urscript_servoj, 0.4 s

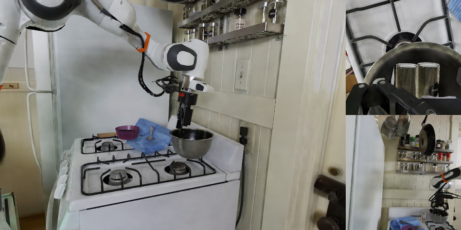R joints 0 20 -8 -97 8 109 20, 614 -62 149, -13 10 -99, 53 85 2, 87. Camera 74 -656 361, 63 75 -18, 77 -64 4
servoj([-0.0044, 0.3559, -0.1469, -1.6854, 0.1315, 1.8947, 0.3505])
rq_move(0)

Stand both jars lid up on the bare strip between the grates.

servoj([-0.0642, 0.5334, -0.1377, -1.4615, 0.2032, 1.7202, 0.2768])
rq_move(1)
